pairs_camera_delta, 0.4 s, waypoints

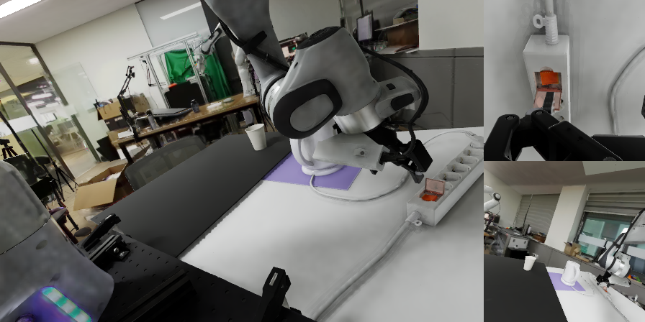R 333 32 511, 63 65 41, -45 -13 89, 87. Camera 391, -30 -88 -36

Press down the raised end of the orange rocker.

position x=+9 y=+2 z=+0 rotation rx=-0.2 ry=-0.7 rz=-1.1
